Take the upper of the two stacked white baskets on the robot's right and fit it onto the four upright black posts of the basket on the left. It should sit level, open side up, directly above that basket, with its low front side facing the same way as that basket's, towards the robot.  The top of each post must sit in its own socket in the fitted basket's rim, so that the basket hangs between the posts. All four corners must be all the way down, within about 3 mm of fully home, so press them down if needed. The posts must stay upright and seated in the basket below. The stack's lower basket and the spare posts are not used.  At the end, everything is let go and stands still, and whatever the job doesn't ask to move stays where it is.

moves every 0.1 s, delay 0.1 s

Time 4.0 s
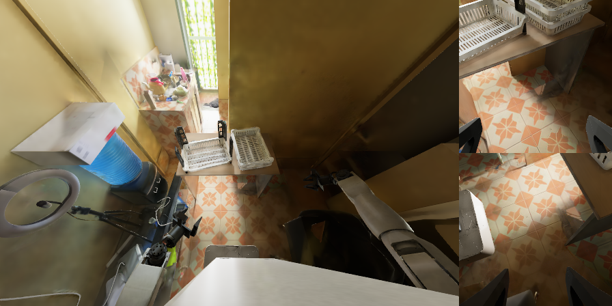C554 R628708335438577515534509593049e638628228 L456691283543545578588500452089e429629138 E500553

hold
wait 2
B505500504
B510499507
B515499510
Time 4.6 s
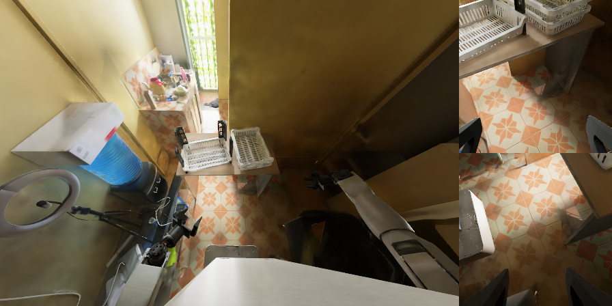C554 R628708335438577515534509593049e638628228 L456691283543545578587500452089e429629139 E500553

B518499511
B519499512
B520498512
B520498512
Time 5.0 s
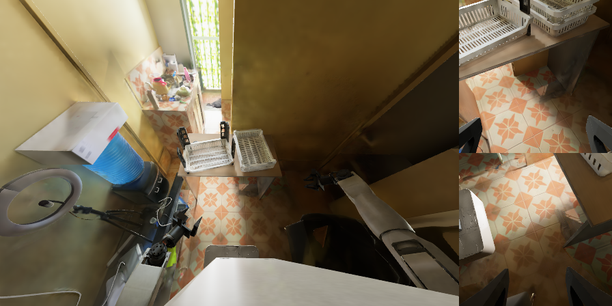C554 R628708335438577515534509593049e638628228 L456691283543545578587500452089e429629138 E500553

B520498512
B520498511
B519498511
B519498511
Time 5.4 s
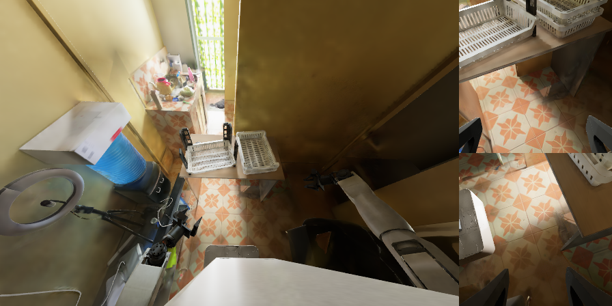C554 R628708335438577515534509593049e638628228 L456691283544545578587500452089e429629138 E500553

B519498512
B519498512
B520497512
B520497511
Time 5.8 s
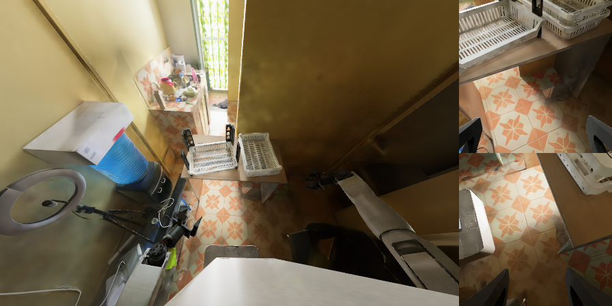C554 R628708335438577515534509593049e638628228 L456691283544545578587500452089e429629138 E500553

B520497511
B520498511
B519498512
B519498512
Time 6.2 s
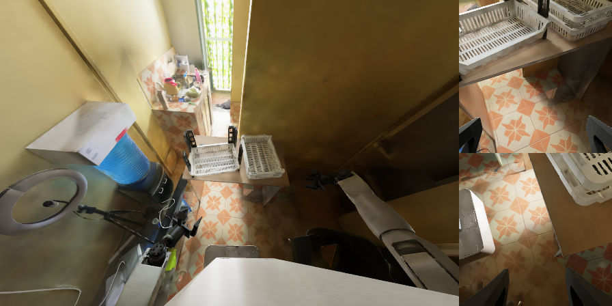C554 R628708335438577515534509593049e638628228 L456691283544545578587500452089e429629138 E500553

B519498512
B520498512
B520498511
B520499511
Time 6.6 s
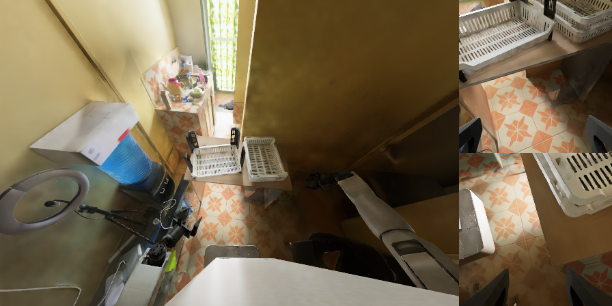C554 R628708335438577515534509593049e638628228 L456691283544545578587500452089e429629138 E500553

B520499511
B520499511
B520500512
B520500512
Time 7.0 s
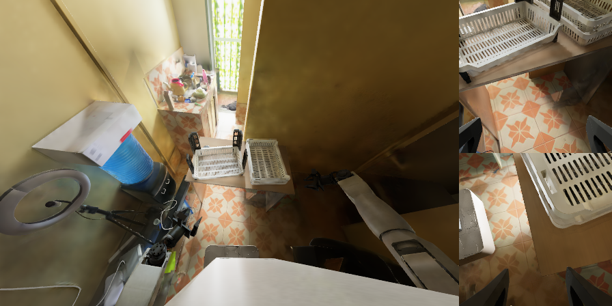C554 R628708335438577515534509593049e638628228 L456691283544545578587500452089e429629138 E500553

B520500512
B520500511
B519500511
B519500511
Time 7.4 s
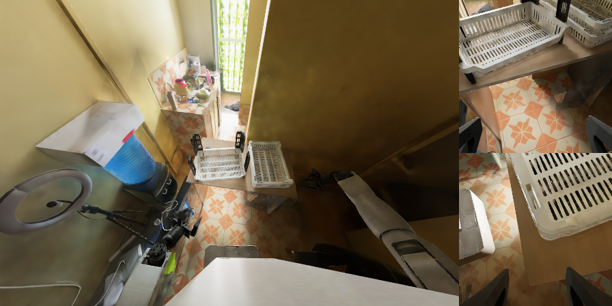C554 R628708335438577515534509593049e638628228 L456691283544545578587500452089e429629138 E500553

B519500512
B520500512
B520500512
B520500512
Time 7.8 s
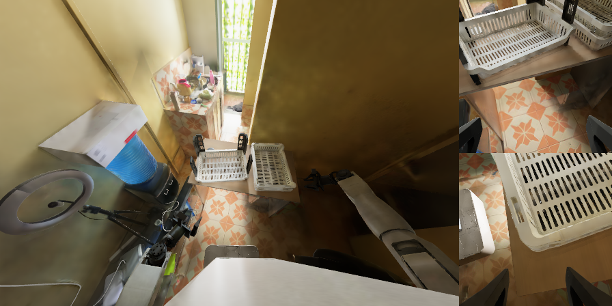C554 R628708335438577515534509593049e638628228 L456691283544545578587500452089e429629138 E500553

B520500511
B520500511
B520500511
B520500511
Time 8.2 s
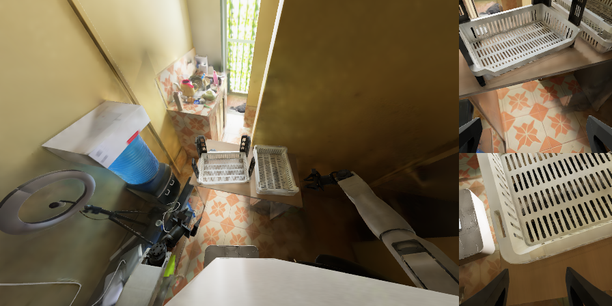C554 R628708335438577515534509593049e638628228 L456691283544545578587500452089e429629138 E500553

B520500512
B520500512
B520500512
B520500511
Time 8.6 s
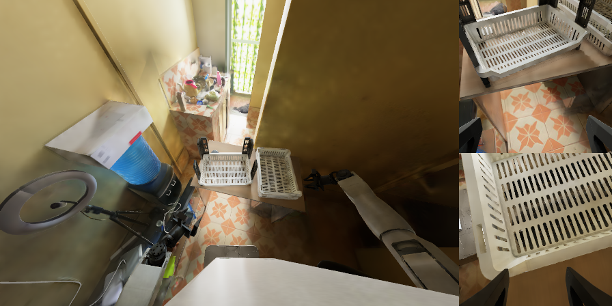C554 R628708335438577515534509593049e638628228 L456691283544545578587500452089e429629138 E500553

B520500511
B520501511
B520501512
B520500512
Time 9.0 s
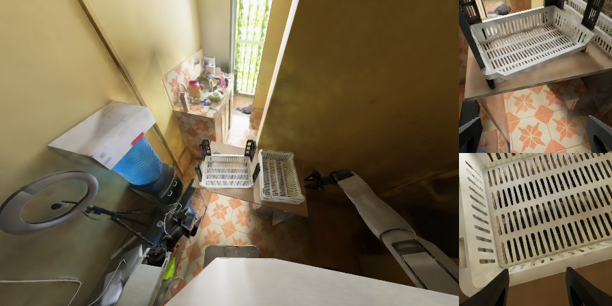C554 R628708335438577515534509593049e638628228 L456691283544545578587500452089e429629138 E500553

B520500512
B520500512
B520500512
B520500511
